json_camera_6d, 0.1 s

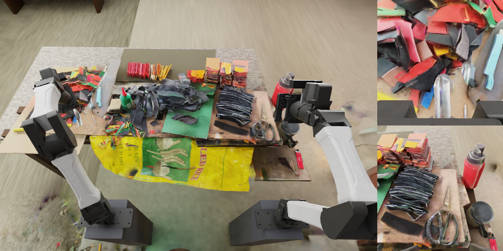R 369 -36 802, 0 -27 96, 100 2 1, 74. L -536 -64 983, -21 14 97, 87 -42 25, 23. Camera 879, 1 -53 -85
{"right": {"position": [0.369, -0.036, 0.802], "rotation": [0.020, -0.963, -0.268, 1.000, 0.019, 0.007], "gripper": 0.074}, "left": {"position": [-0.536, -0.064, 0.983], "rotation": [-0.438, -0.898, 0.034, 0.875, -0.417, 0.246], "gripper": 0.023}}

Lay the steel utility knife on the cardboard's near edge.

{"right": {"position": [0.369, -0.036, 0.802], "rotation": [0.020, -0.963, -0.267, 1.000, 0.019, 0.007], "gripper": 0.074}, "left": {"position": [-0.564, -0.050, 0.970], "rotation": [-0.609, -0.790, -0.069, 0.720, -0.587, 0.371], "gripper": 0.000}}
